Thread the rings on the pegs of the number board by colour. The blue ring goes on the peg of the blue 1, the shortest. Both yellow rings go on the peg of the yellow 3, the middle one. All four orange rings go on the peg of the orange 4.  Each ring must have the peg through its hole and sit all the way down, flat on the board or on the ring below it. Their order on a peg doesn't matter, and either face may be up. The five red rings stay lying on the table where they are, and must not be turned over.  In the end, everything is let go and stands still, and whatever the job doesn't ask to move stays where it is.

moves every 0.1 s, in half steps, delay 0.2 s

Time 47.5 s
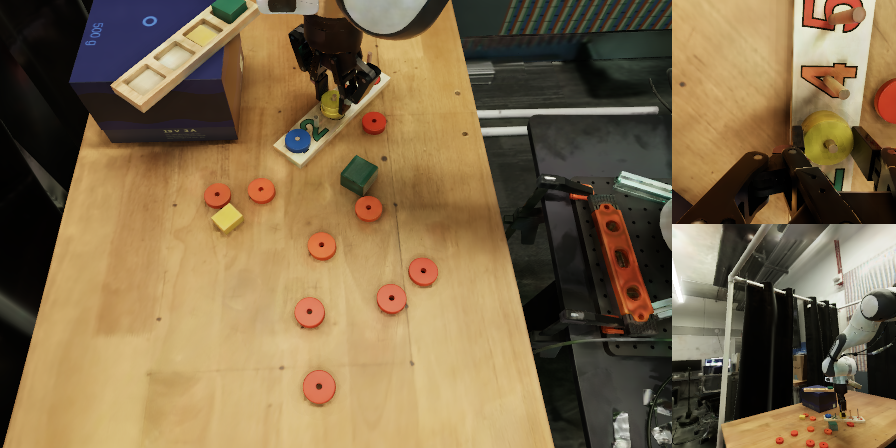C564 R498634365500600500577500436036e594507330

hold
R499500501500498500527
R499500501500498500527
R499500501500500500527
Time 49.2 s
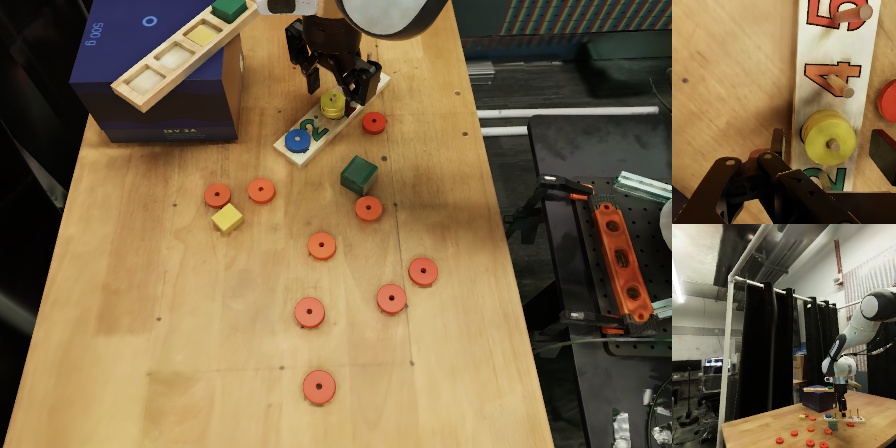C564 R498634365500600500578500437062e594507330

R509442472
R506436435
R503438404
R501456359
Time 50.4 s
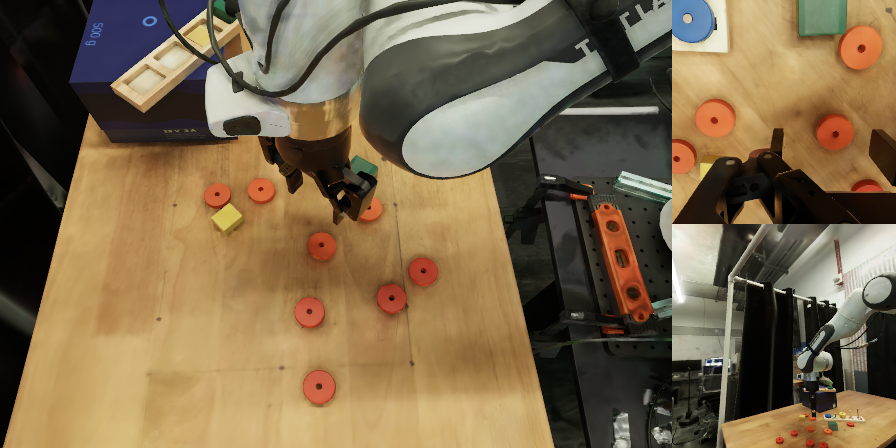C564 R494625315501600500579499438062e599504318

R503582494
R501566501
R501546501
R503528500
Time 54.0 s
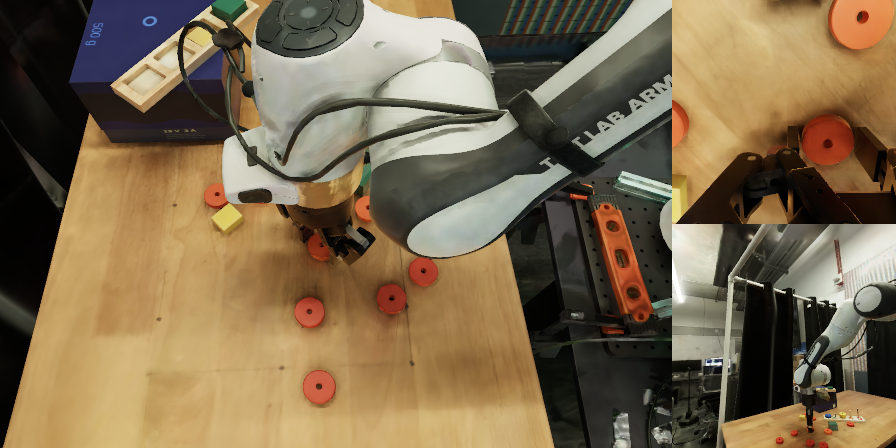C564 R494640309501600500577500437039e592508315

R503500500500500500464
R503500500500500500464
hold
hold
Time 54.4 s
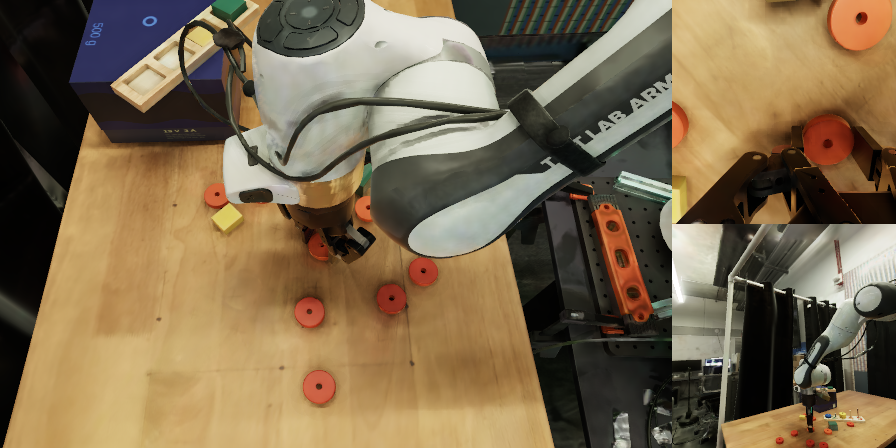C564 R495640310501600500577500437037e593508316

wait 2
R501490504
R504480507
R508456528
R513436550
R519422588
R524416617
R529432651
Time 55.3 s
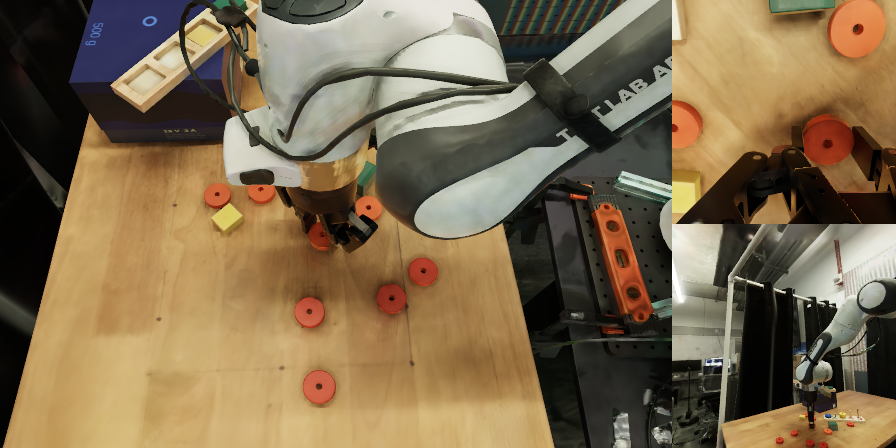C564 R495634313499600499577500436037e596506317

R532450671
R536474681
R536490684501496496490
R535500671501494496490
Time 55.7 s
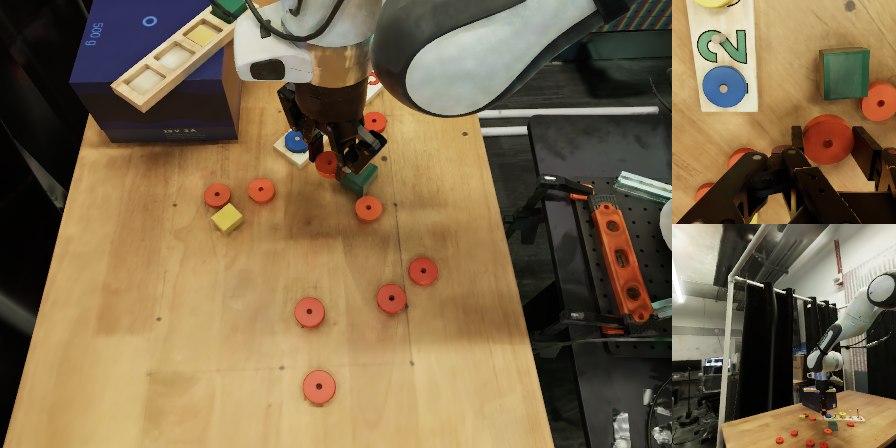C564 R498624335499600499576500435037e602502323

R530502656501496496490
R522502625
R514502599
R504504564
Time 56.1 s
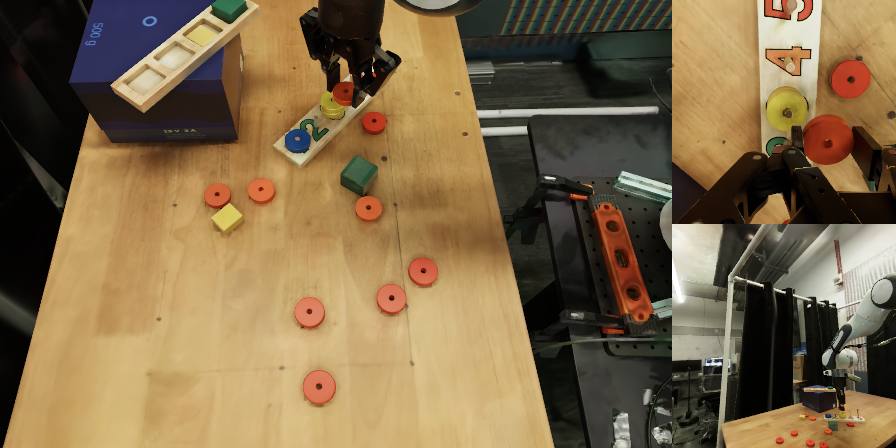C564 R503623362499600501577501436037e604501329

R497506542
R490512524
R486518514
R486520511
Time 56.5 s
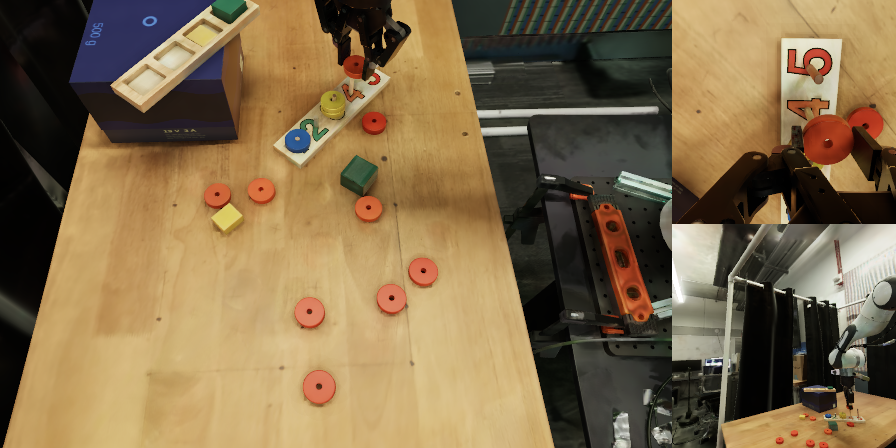C564 R506623372499600501577501436037e604501332

R483520511
R483514511
R482510513
R480508511
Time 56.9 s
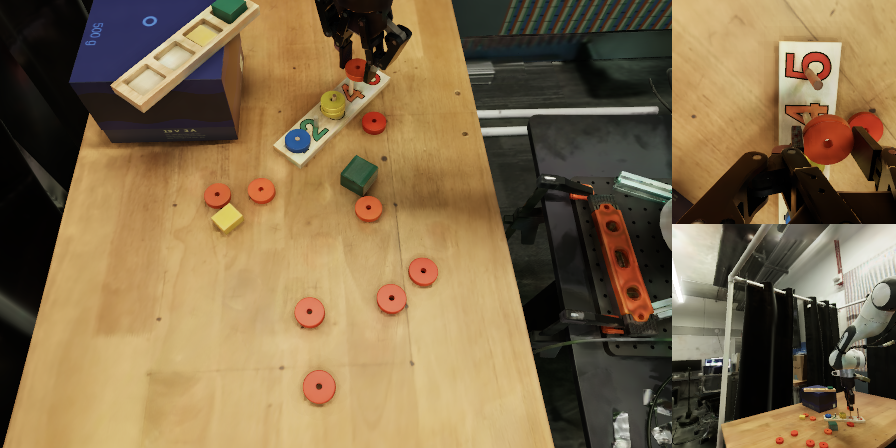C564 R507625372500600500577500436037e604502332

R480506511
R480506511
R483506511
R489506508
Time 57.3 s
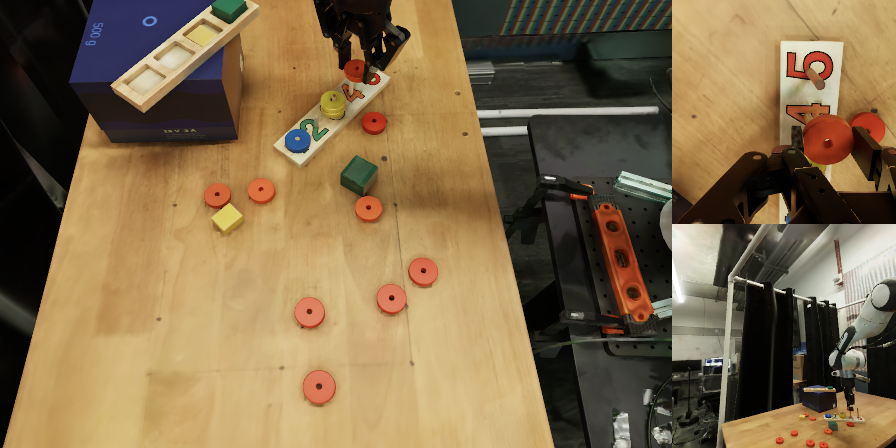C564 R506625372500600500577500436037e603502332

R496504504
hold
R503496497
R504496496
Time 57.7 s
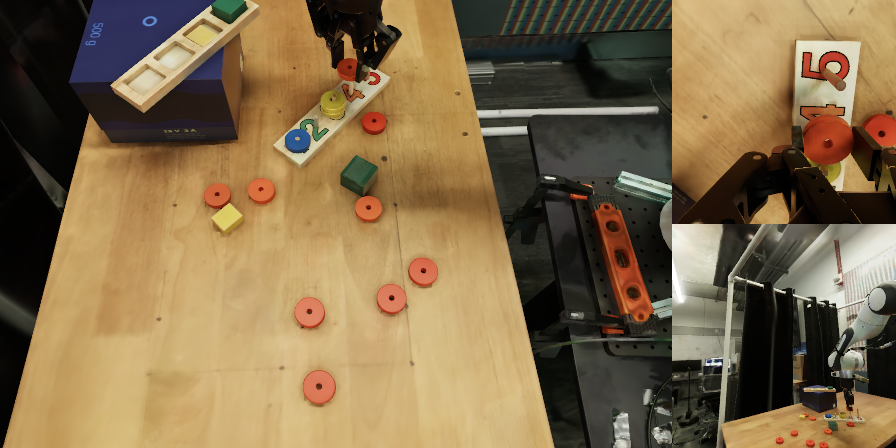C564 R504626374500600500577500437037e600503332

R504496496
R504498496
R503498497
R503498497
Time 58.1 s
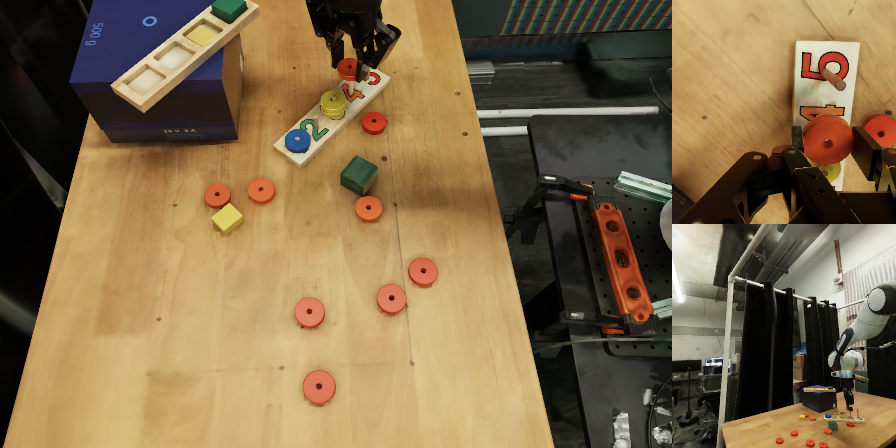C564 R504626374501600500577500437037e600503332

R504498499
R504498499
R504498499
R503498497
R503498497
R503498497
R503498497
R504498499
R504498499
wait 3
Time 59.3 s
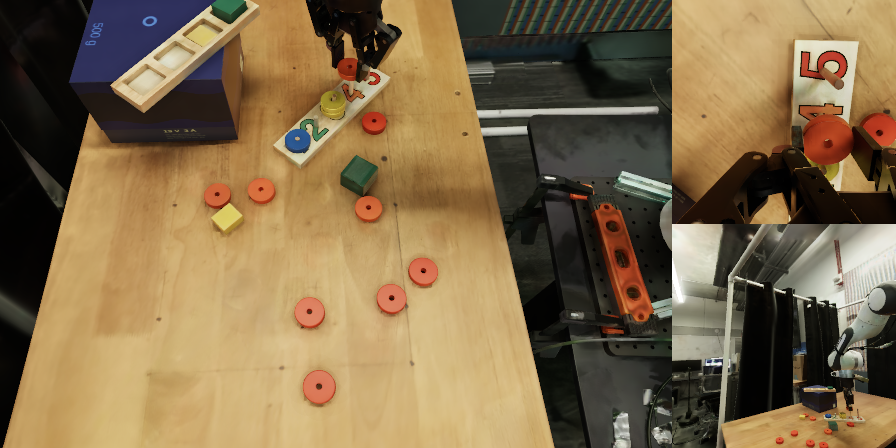C564 R504626373501600500577500437037e600503332

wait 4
R500502500
R503502500
R503502500
hold
hold
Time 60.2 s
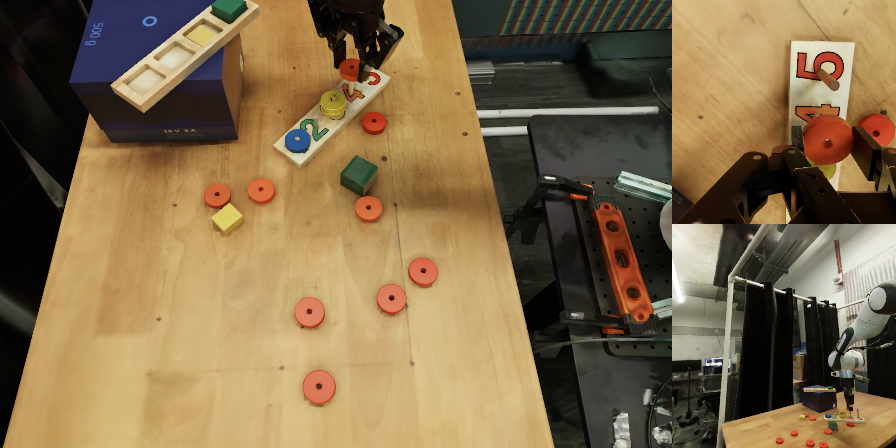C564 R505626373501600500577499437037e601503332

hold
R500500500
R500502500
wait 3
R499502501
hold
R499504501
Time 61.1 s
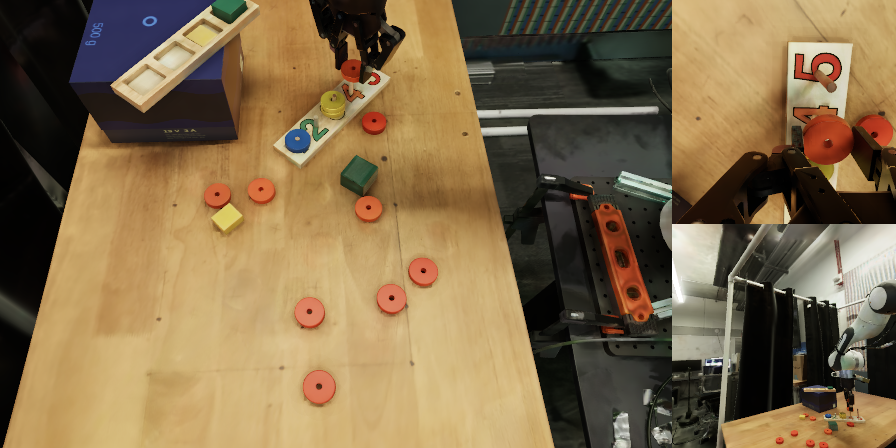C564 R505626373501600500577499437037e601503332

hold
R499504501
R499504501
R499504501
R497508500
R497510500
R496514501
R494520500
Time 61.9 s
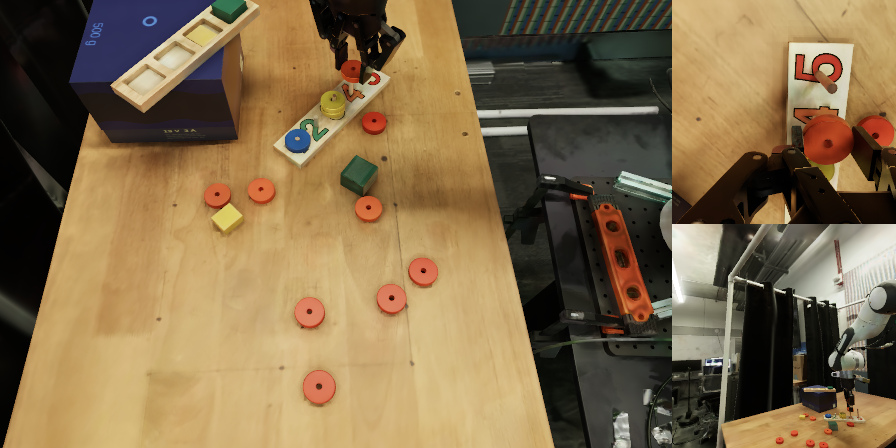C564 R506627373500600500577500437037e601503332

R494522500
R494526500
R493528499
R493526499
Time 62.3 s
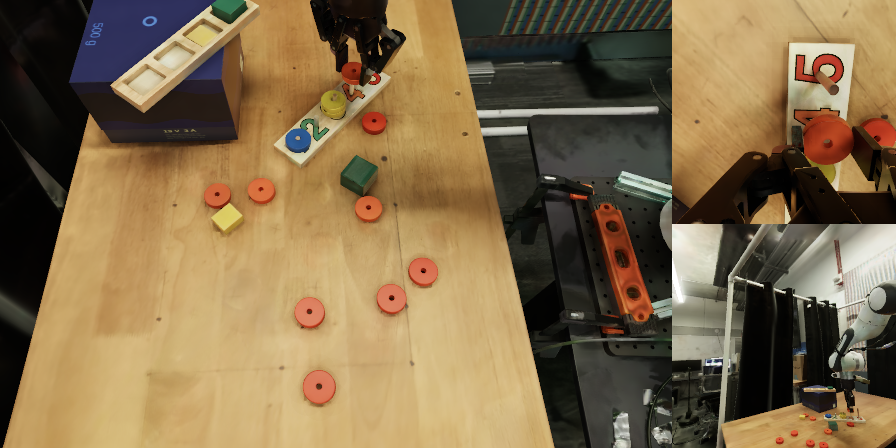C564 R506628373500600501577500437037e600503332

R493528499
R492528497
R492526497
R492526497
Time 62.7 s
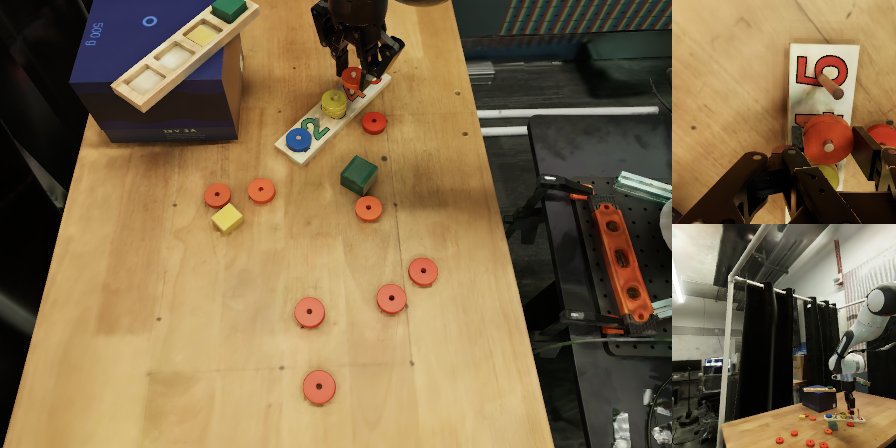C564 R506631373501600501577500436037e599504332

R492526497
R492526497
R493524499
R494522497
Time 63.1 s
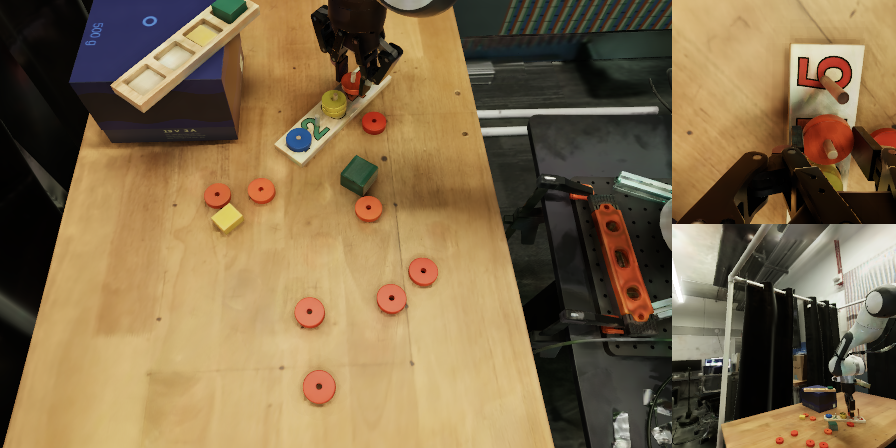C564 R506633373501600501577500436037e598505332

R494516497
R494512497
R492510497
R493510499
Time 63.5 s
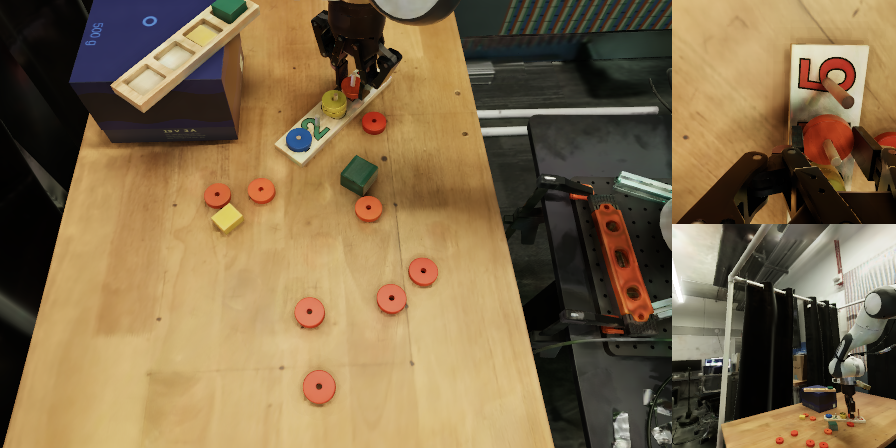C564 R506635373501600501577500436037e597505332

R493510499
R493508499
R494506500
R494502503
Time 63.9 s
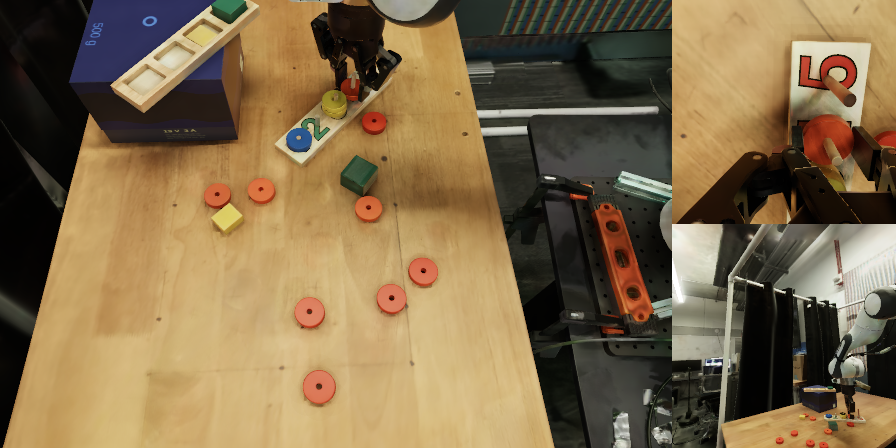C564 R506636373501600501577500436037e596506332

R496500504
R496498504
R496498504
hold
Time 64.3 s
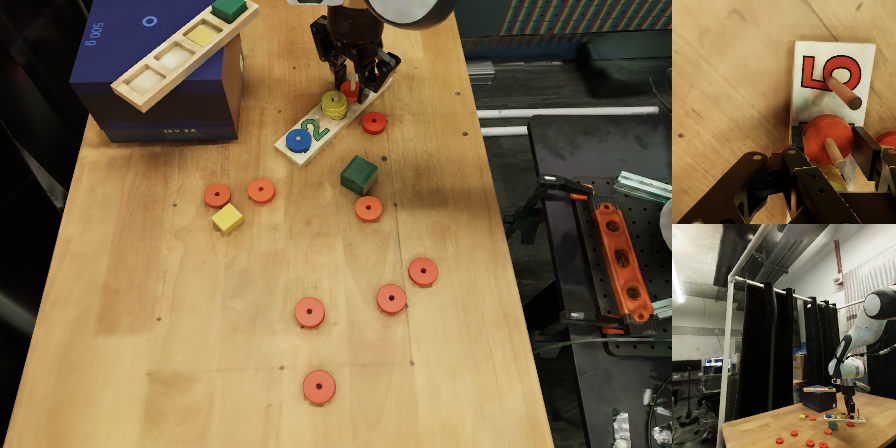C564 R505636373500600500577500437037e596506332

hold
hold
hold
hold
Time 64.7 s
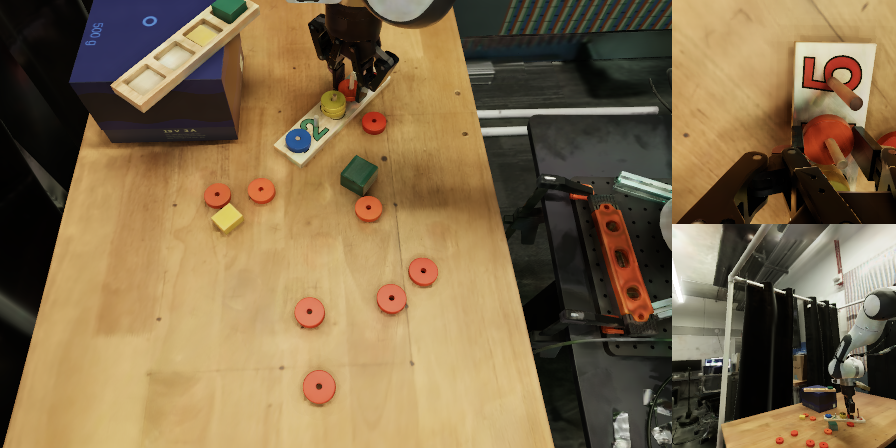C564 R505636373500600500577500437037e595506332

hold
R503500497499500499526
R503500497499500499526
R503500497500500500526
R501500499500500500519
R501500499500500500511
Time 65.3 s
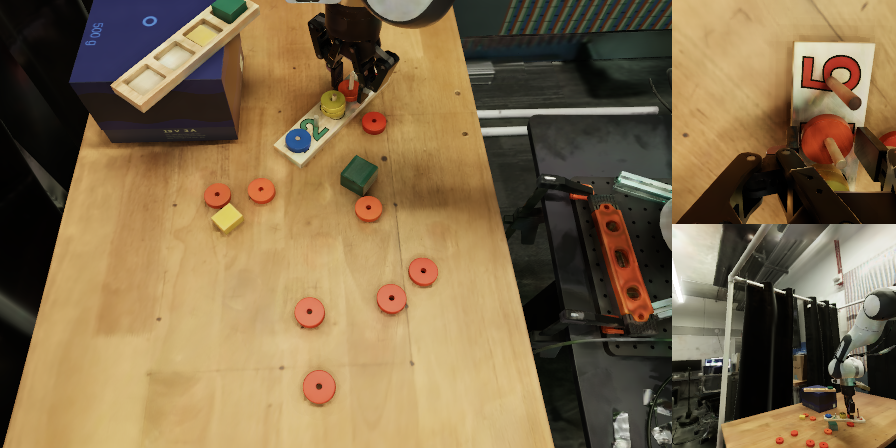C564 R505636373500600500577500437047e595506332

hold
hold
hold
hold
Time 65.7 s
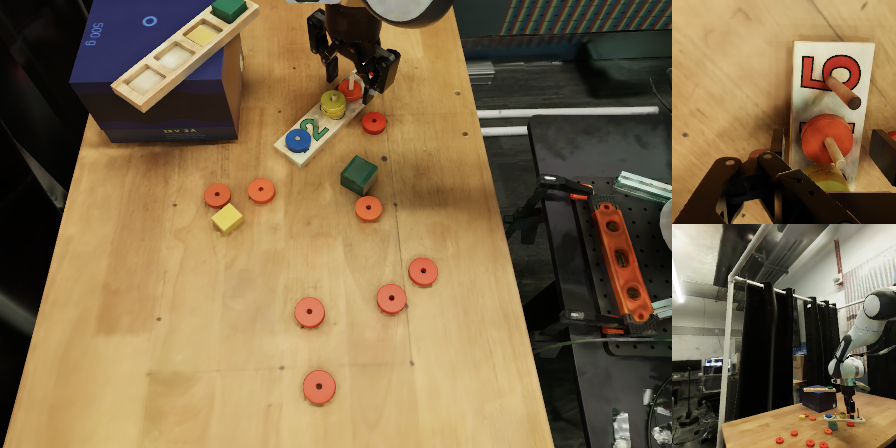C564 R505636373500600500577500437062e596506332

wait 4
R504488499
R508478497
R510454484500496500500
R511430472500494500500
R514412432500486500500
R517404398501478501500
R522418354503472500500
R530434326504468501500
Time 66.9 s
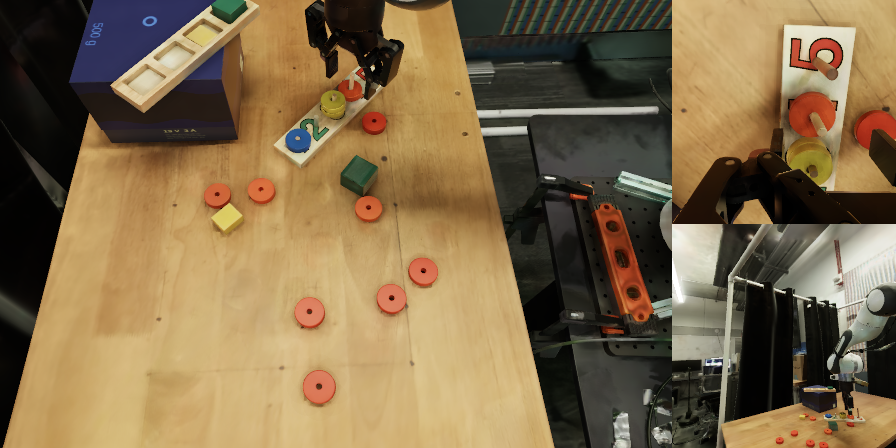C564 R504629368501600498580499440062e600503331

R538460316506466500500
R542480321506466500500
R543494356506474500500
R537502390504480501500
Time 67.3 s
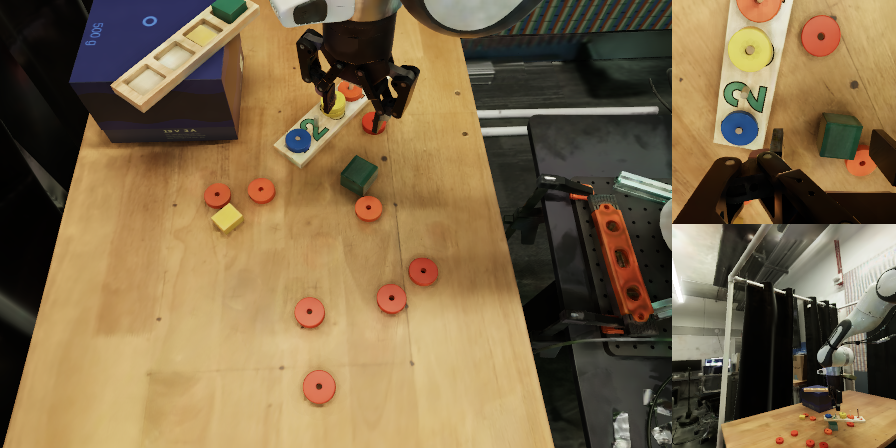C564 R505620342500600498590499455062e609499326

R527522439504488501500
R517542472504494504500
R509568494504498504500
R504588501504500504500
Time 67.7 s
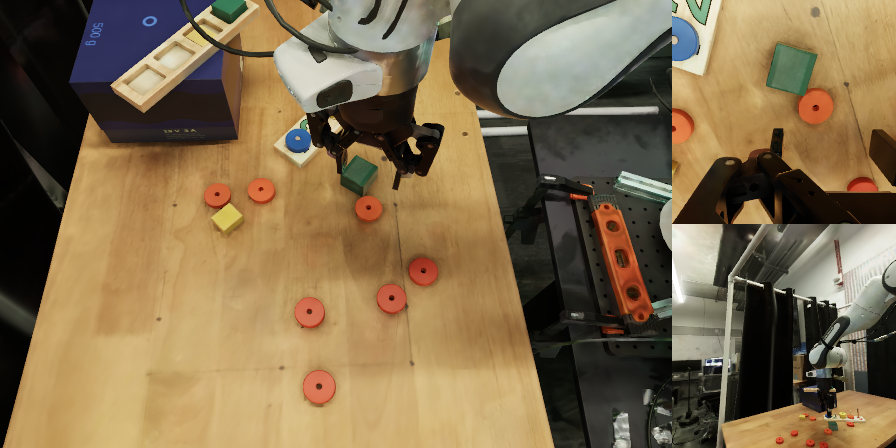C564 R509621323502600498594497467062e612498323

R500592503
R499586501
R494564500
R494544497
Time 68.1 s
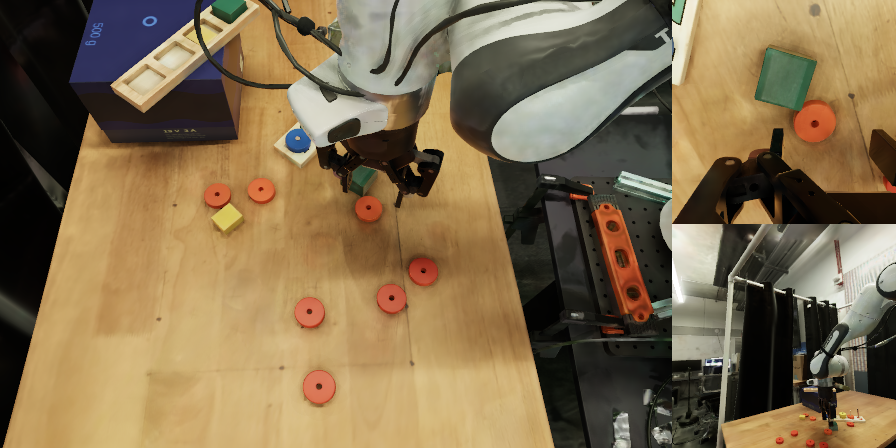C564 R511632323502600499594498467062e608499322

R494526497
R494516497
R494510497
R494506497
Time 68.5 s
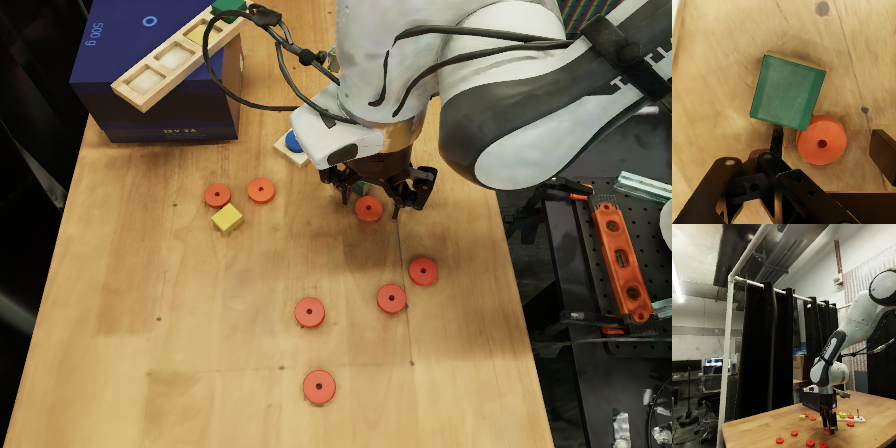C564 R511639324502600500594498467062e603501322

R494506497
R494504497
R494504497
R497504497
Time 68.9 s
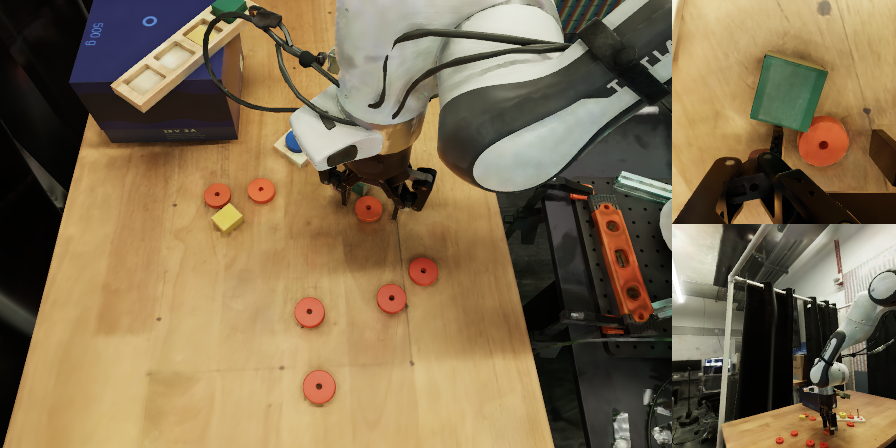C564 R511639324502600500594498467062e603501321

R500504497
R503502497
hold
hold
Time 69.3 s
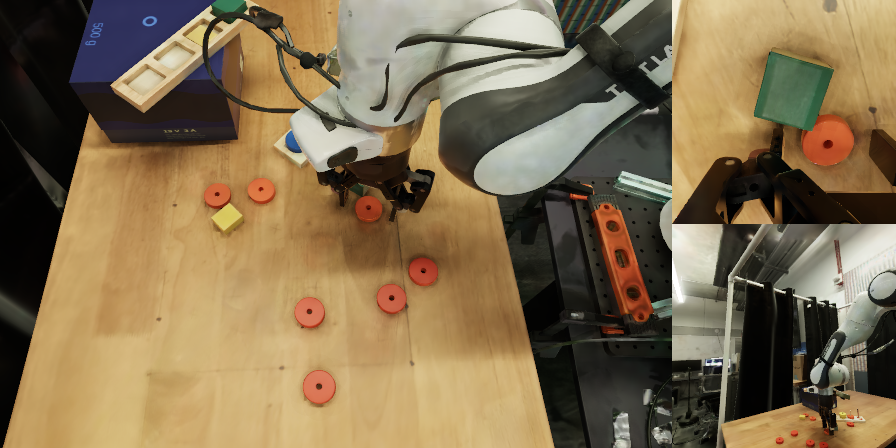C564 R510640323500600500594499467062e603502321

hold
hold
hold
hold
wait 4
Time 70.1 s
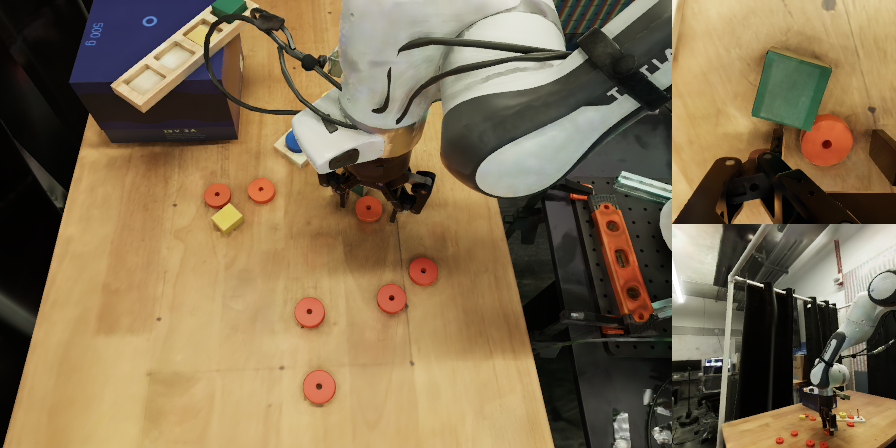C564 R510640323500600500594500467062e603502321

hold
R500498500500500500460
R500498500500500500460
R500498500500500500460
R500498500500500500460
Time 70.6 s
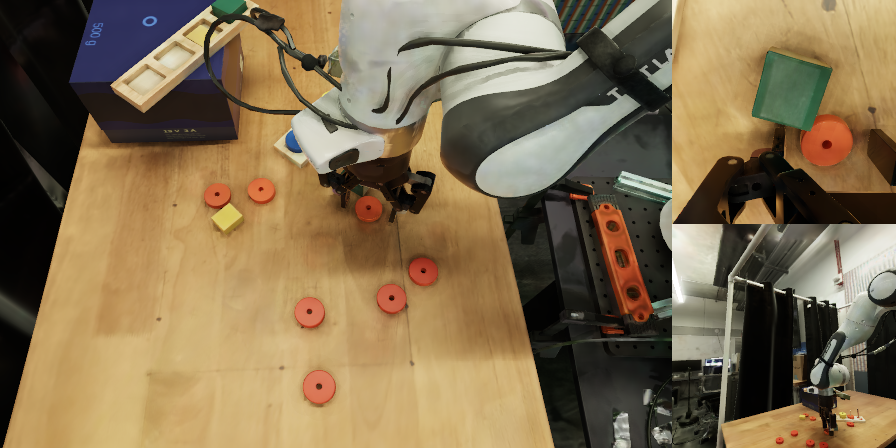C564 R510640323500600500594500467055e603502321

R500498500500500500460
R500498500500500500464
R500500500500500500464
R500500500500500500464
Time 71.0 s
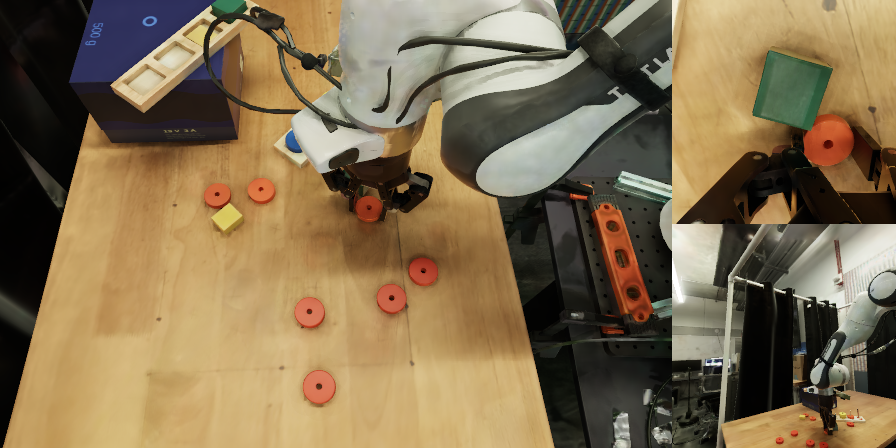C564 R510640323500600500594500467036e603501321

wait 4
R504490501
R508480500
R508456500
R511436500
R508422506
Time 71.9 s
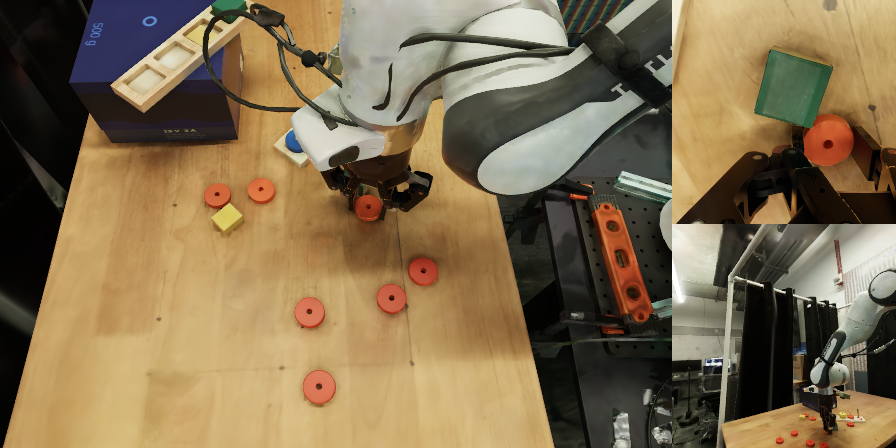C564 R510638323499600500594500467036e604501321

R506416511503502497490
R498432544503508497490
R491450574503514497490
R485472622504524496490
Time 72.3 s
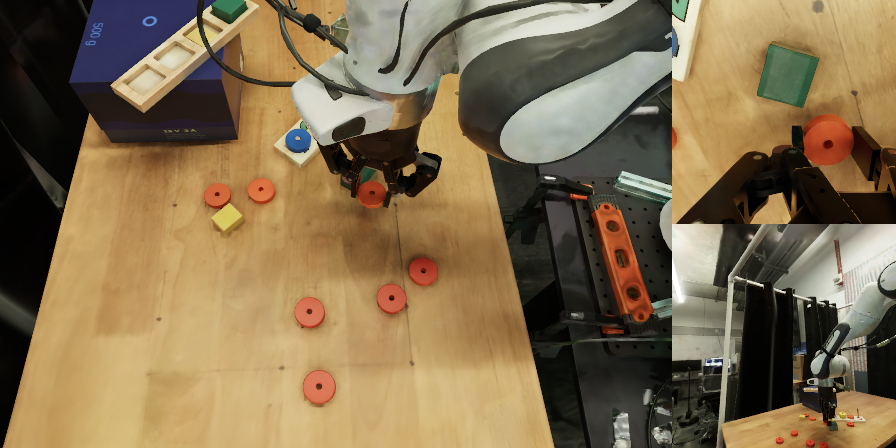C564 R510628323499600498594500466036e610498322

R482490658504532496490
R479498684504536496490
R475504696503538494490
R472510677501534493490
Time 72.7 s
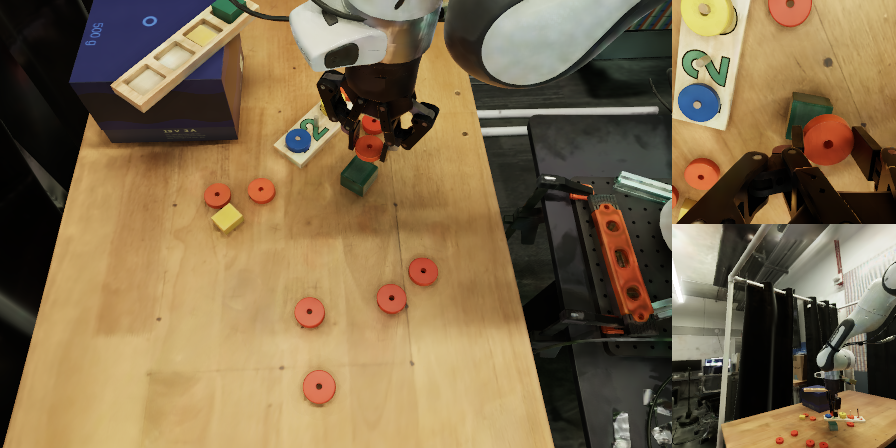C564 R510622340498600499589501455036e612497325

R470512657501530493490
R471516610500520494490
R474516573500514494490
R479520538500506494490
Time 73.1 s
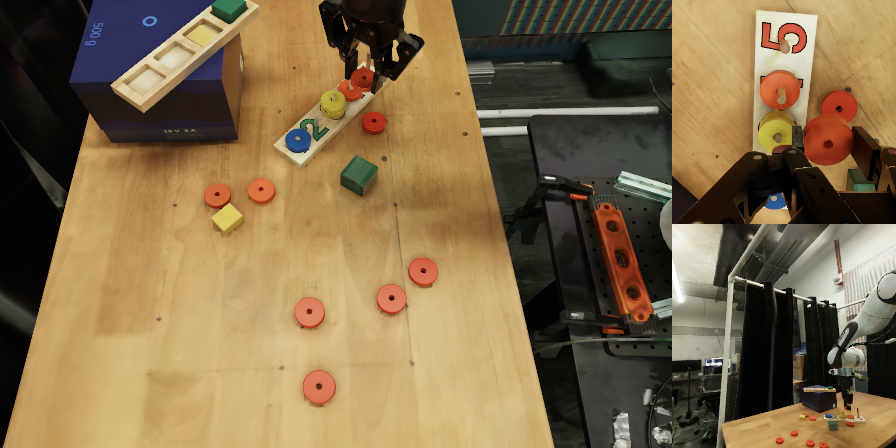C564 R508622366498600500580502440036e608499330

R482524518500504494490
R484524510
R487522510
R487518510
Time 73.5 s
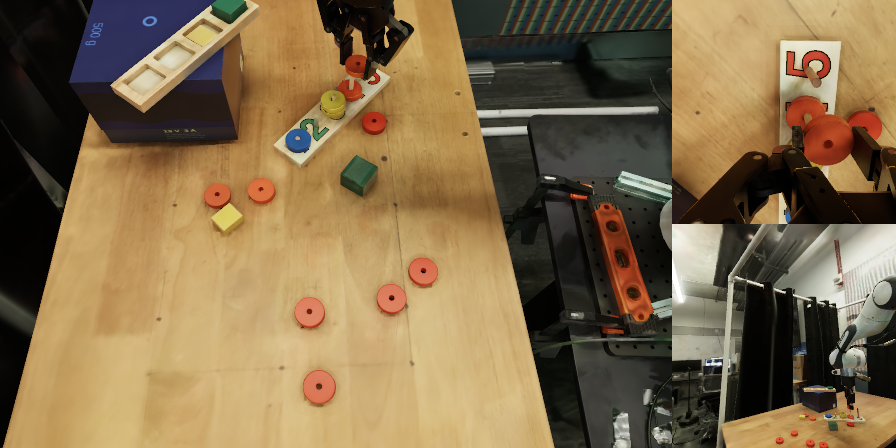C564 R507623372499600500577501437036e605501331

R486514508
R486512508
R486510508
R486510508
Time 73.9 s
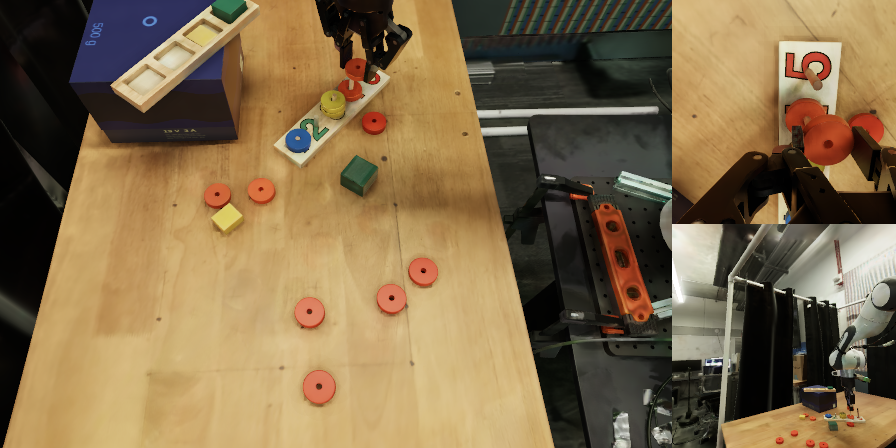C564 R507625372499600500577501437036e603502331

R487510510
R489510508
R494508506
R497504503
hold
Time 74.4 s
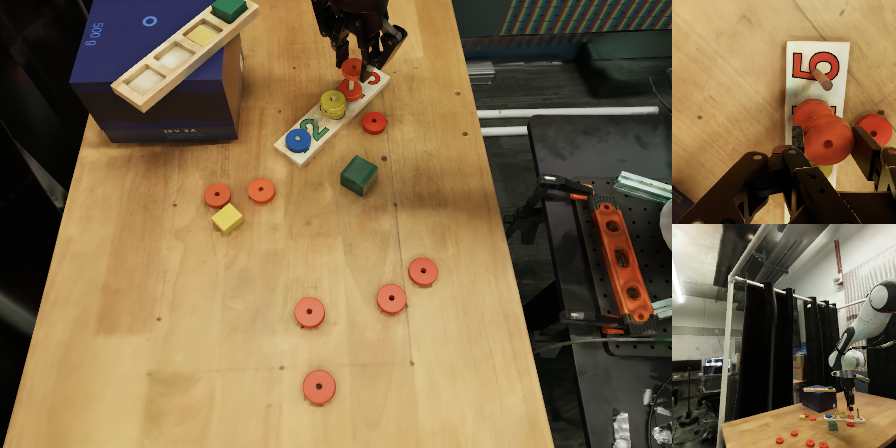C564 R506626373500600501577501436036e602502332

R500496497
R503496497
R503496497
R503498497
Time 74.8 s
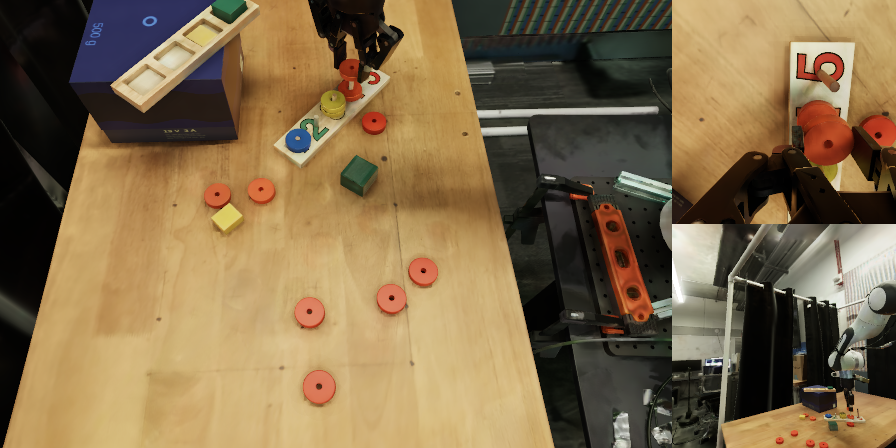C564 R505626373501600500577500436036e601503332

R503498497
R503498497
R504498499
R504498499
R504498499
R504498499
R504498499
R504498499
R504498499
R504498499
R504500499
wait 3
